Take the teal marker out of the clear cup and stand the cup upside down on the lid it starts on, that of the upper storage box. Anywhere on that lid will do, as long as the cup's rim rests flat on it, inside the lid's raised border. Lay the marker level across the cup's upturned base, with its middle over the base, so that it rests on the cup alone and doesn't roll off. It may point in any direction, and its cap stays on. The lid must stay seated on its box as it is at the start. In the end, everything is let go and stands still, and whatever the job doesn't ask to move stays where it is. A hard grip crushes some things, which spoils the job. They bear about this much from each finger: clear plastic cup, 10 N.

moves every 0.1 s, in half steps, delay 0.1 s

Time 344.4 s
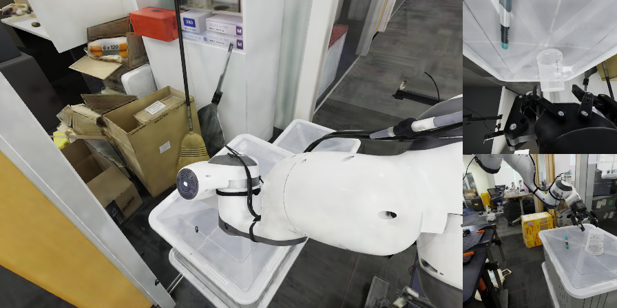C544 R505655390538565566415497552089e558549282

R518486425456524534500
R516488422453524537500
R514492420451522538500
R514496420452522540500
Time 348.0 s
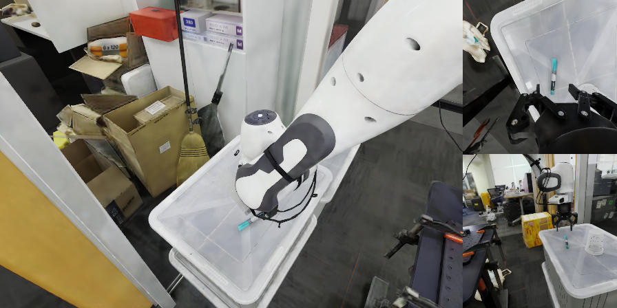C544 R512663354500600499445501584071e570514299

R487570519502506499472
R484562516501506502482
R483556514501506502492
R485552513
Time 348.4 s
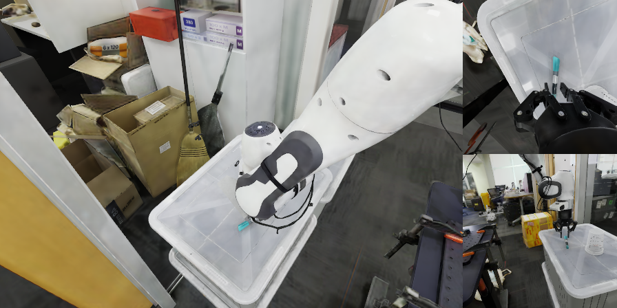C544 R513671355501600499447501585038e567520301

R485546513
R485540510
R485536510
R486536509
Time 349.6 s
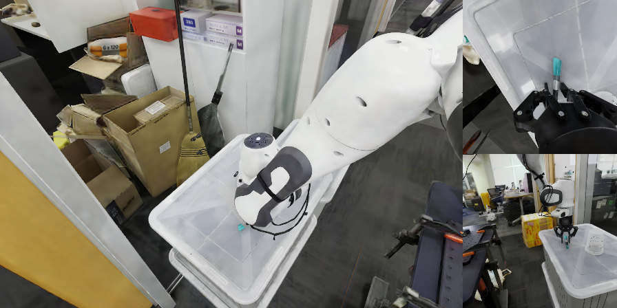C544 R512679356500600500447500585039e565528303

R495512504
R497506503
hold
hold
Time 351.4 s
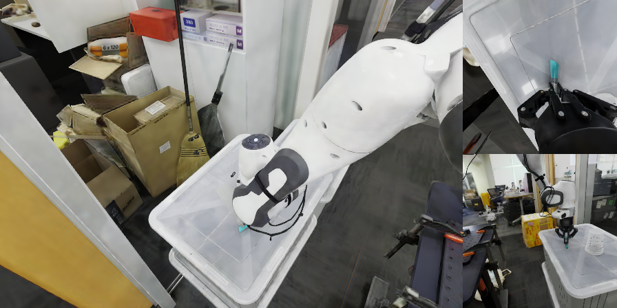C544 R510681356500600499449501586015e565529304

R504502505502500499486
R504502505
R504502505
R504502505
R503502503
R503502503
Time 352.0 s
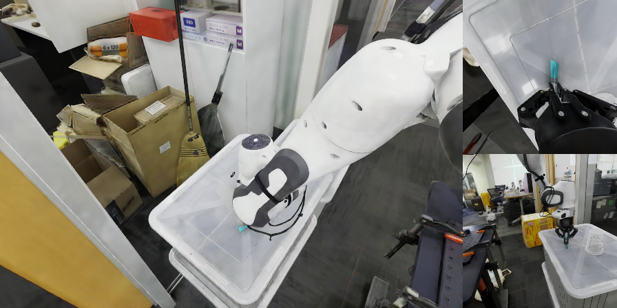C544 R510681356500600499449501586015e565529304

R503502503
R503502503
R503502503
R502468509
R502434514
R500390528
R497352534
R494324539
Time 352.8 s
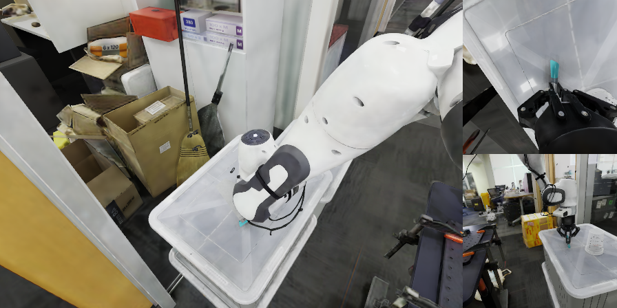C544 R510677361501600502448499586015e566527304

R500356518
R503358519494500502490
R506380539
R502388566
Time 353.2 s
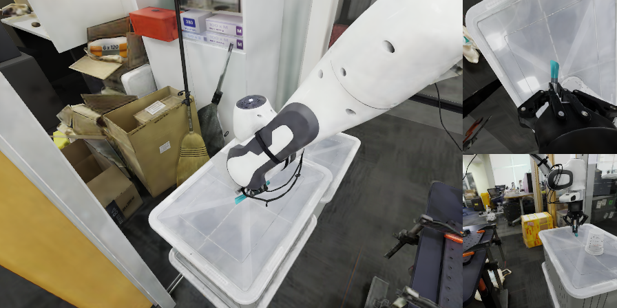C544 R508658370501600502449499586015e570518304

R500410581
R492430584494498502490
R487450576494496502490
R484466552494496502490
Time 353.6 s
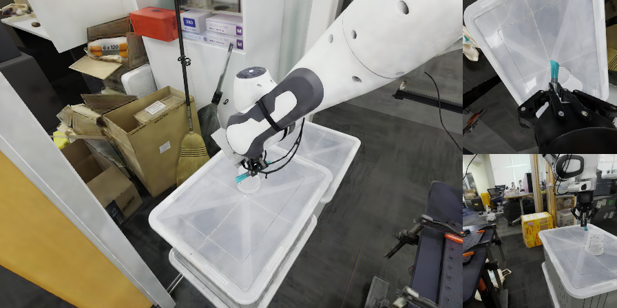C544 R510648383502600502450499587015e573515308

R480482542494494502490
R478490534496494501490
R477492529497494503490
R478490526497494503490
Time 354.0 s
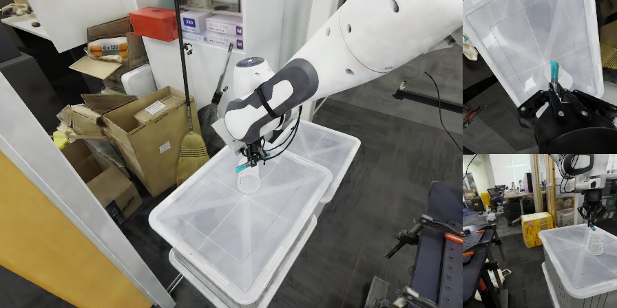C544 R510647390502600501451500587015e573518312

R479486522497494503490
R483482520495494504490
R484480518495494504490
R483480517495494504490
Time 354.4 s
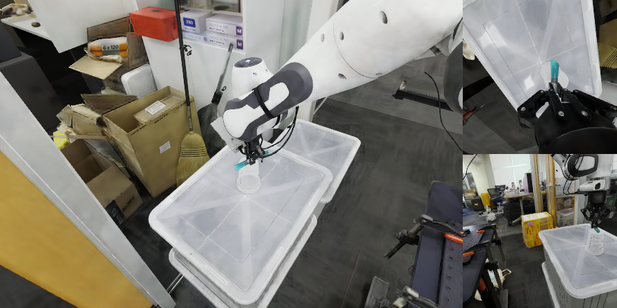C544 R509649394502600502451499587015e573521314

R483480517495494504490
R482480510495492504490
R484480503495492504490
R485480497495494504490
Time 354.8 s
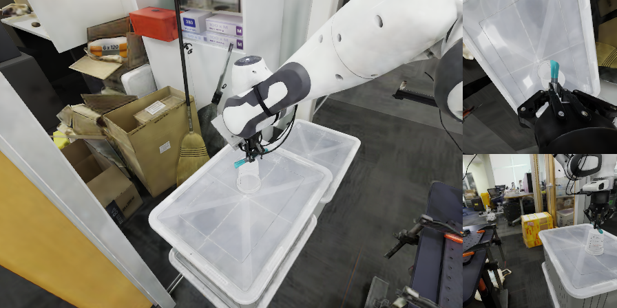C544 R509649397502600502451499587015e573523316

R485478494495494504490
R484476493495494504490
R484476493495494504490
R486478493495496504490
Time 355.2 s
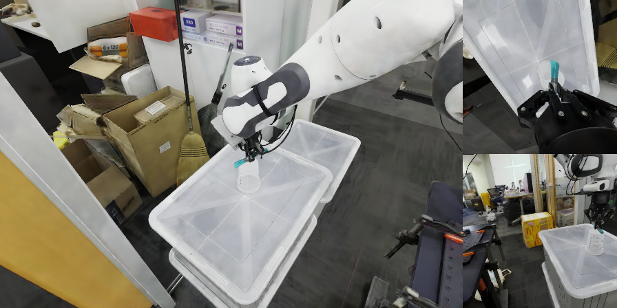C544 R508649397502600502450500587015e573524316

R492482494
R496488493
R499492493
R499496493
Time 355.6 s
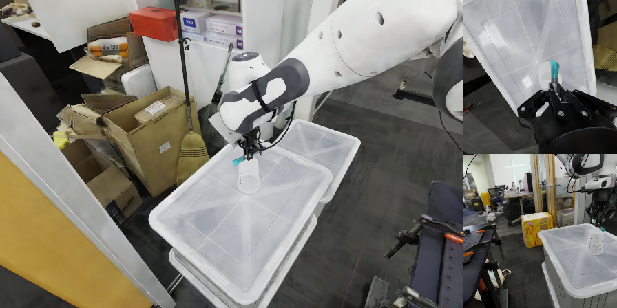C544 R507647398501600501448500586015e573524316

R499498493
R499500493
R501500494
R503502495
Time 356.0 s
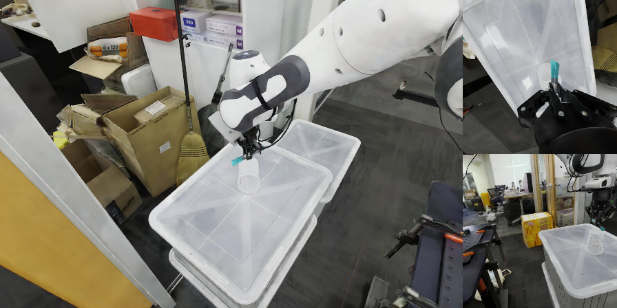C544 R507646397500600500449500586015e573523316

R505500496
R506500498
hold
hold
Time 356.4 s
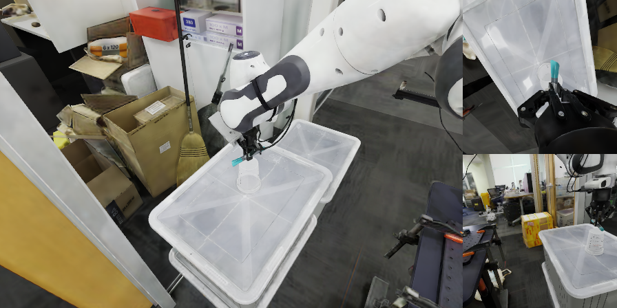C544 R507646397500600499449501586015e573523316

hold
hold
hold
hold
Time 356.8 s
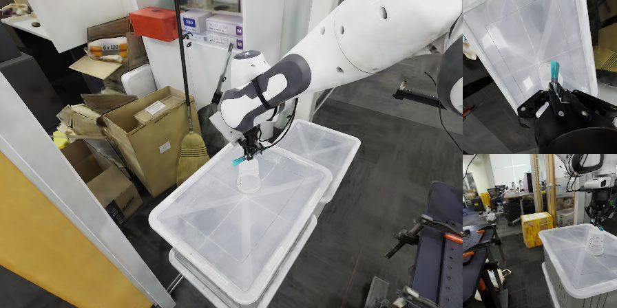C544 R507646396500600499449501586015e574522316

hold
R494510502
R493518504
R491522505
R491528508
R491532510
R490534513
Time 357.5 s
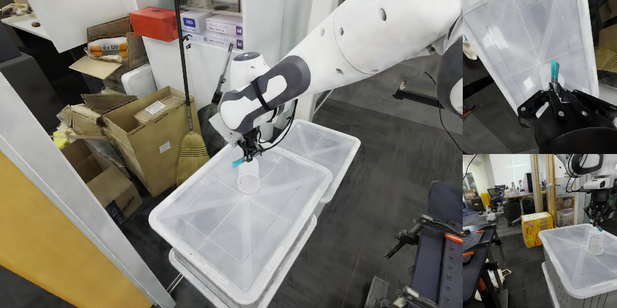C544 R507647395500600499449501586015e573523316

R489534515
R487528516
R486522517
R486518517
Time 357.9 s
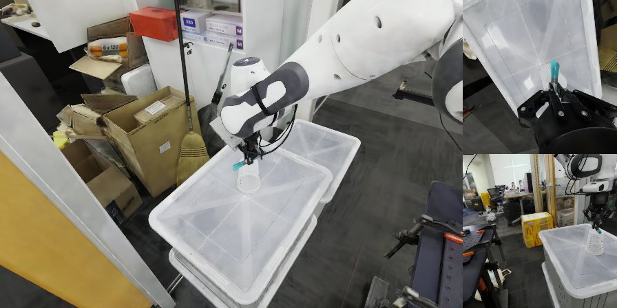C544 R507650395501600499449502586015e573524316

R484514518
R484514518
R484514518
R486514517
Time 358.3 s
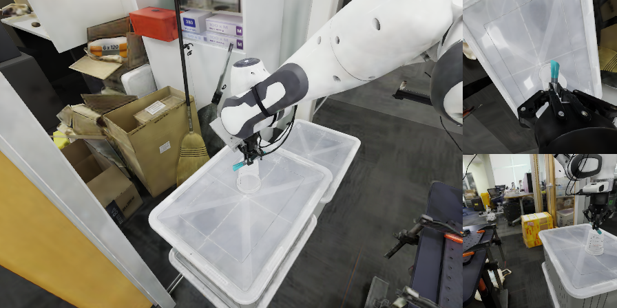C544 R507650395501600499449501586015e573525317

R487510513
R491504508
R494498502
R497494500
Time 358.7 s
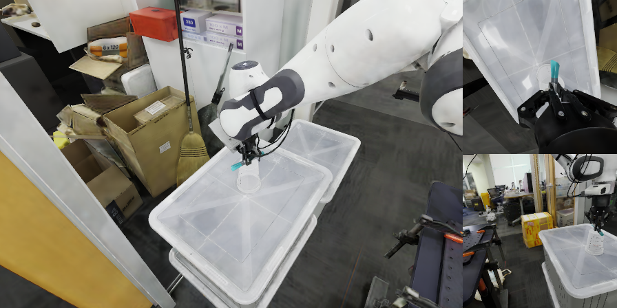C544 R506653397500600500448500586015e572528318

R500494497
R503496497
R505498496
R505498496
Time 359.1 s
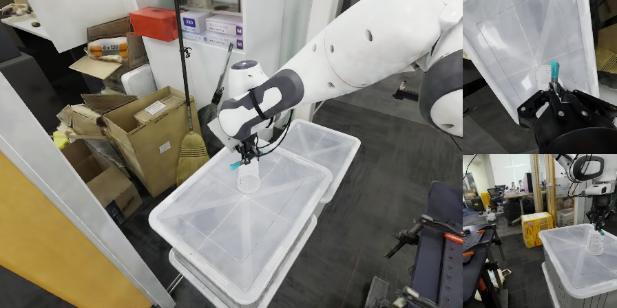C544 R505652397500600500448500586015e572528318

R505498496
R505498496
R505498496
R505498496
R505498496499500498531
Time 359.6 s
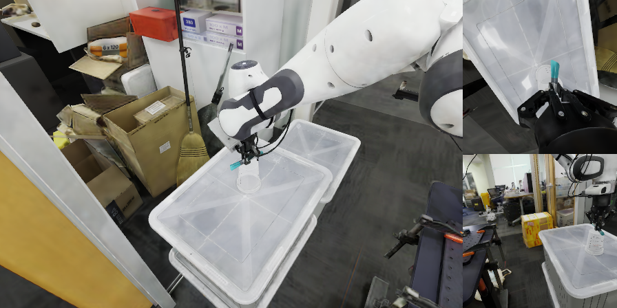C544 R505652397500600500449500586015e572528318

R505498496499500498531
R505498496499500498530
R505498496499500498520
R503496497499500498511
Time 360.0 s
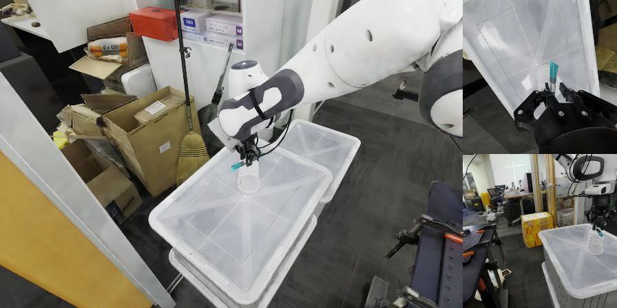C544 R505652397500600500449500586039e572528318

R503496497
R502496499
hold
hold
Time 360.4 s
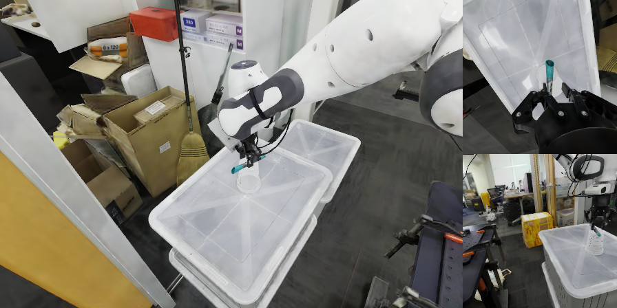C544 R505652397500600499449501586046e572528318

hold
hold
hold
hold
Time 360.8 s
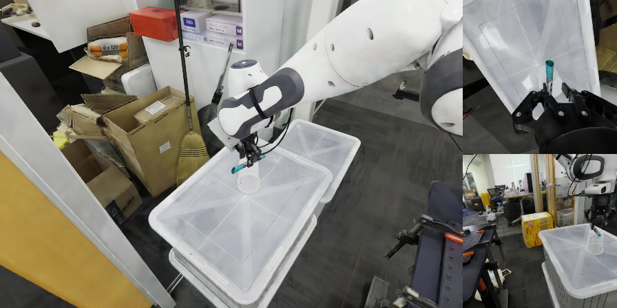C544 R505652397500600499449501586046e572527318

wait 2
R503478500
R503456500
R503424500
R503400500
R504376499
R506362495
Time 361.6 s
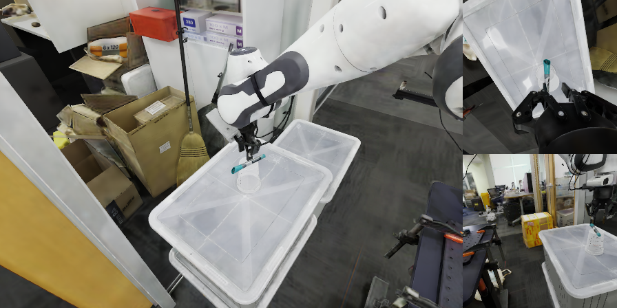C544 R505642398500600499449501586046e574522317

R506398492
R508440491
R508482491
R508506494
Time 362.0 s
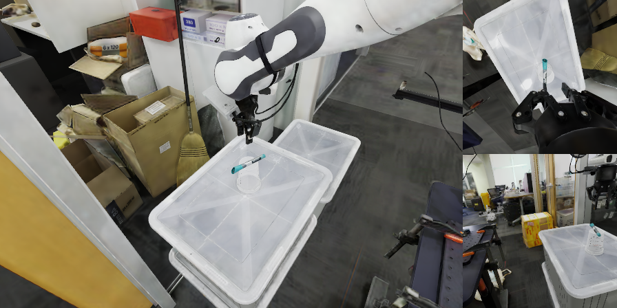C544 R505626398499600498449501586046e577513314

R506512498
R500508500
R498504504
R495502507
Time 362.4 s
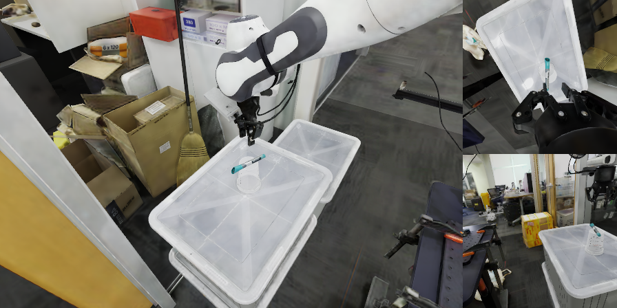C544 R506627396501600498449502586046e577513314

R495502507
R496502508
R498504507
R498504504
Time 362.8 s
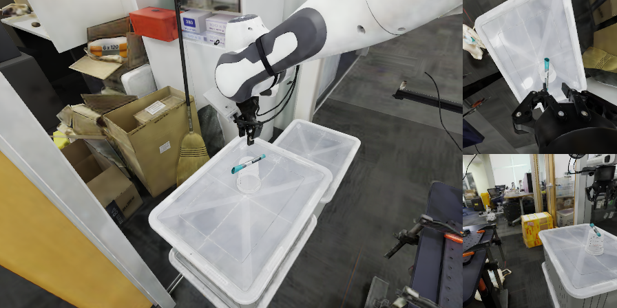C544 R506626396501600499449501586046e577513313

R497504503
hold
hold
hold
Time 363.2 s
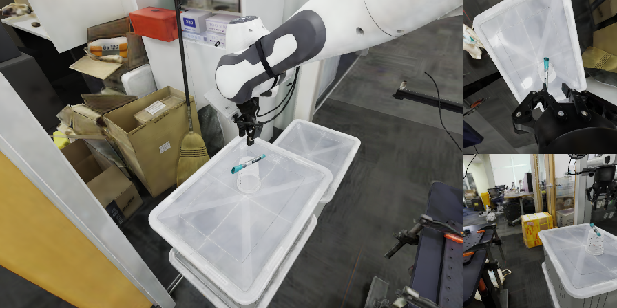C544 R506627397501600499449501586046e576513313

hold
hold
hold
hold
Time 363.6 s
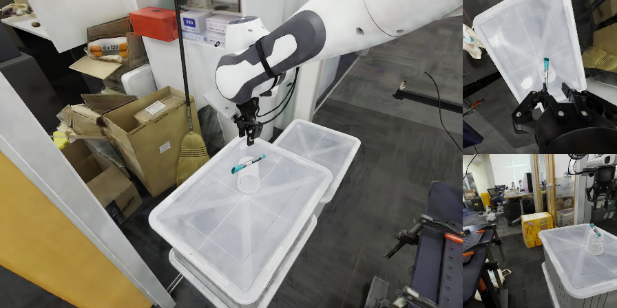C544 R506627397501600499449501586046e576513313

hold
hold
hold
hold
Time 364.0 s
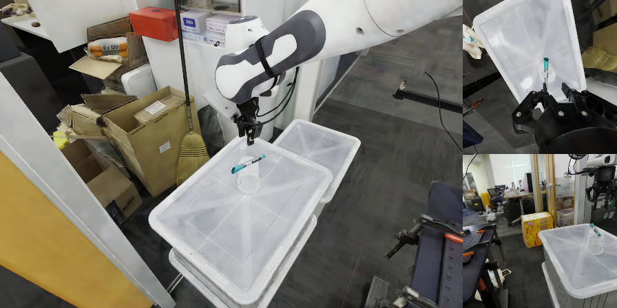C544 R506627397501600500449501586046e576513313

hold
hold
hold
hold
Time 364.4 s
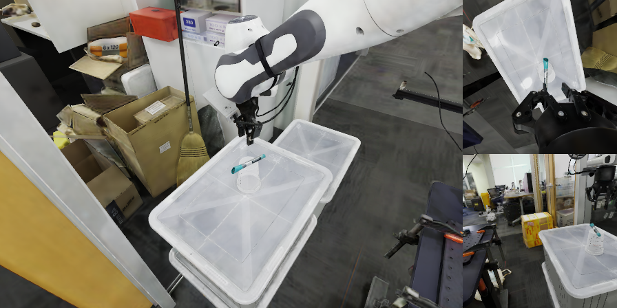C544 R505627397501600500449501586046e576513313

done
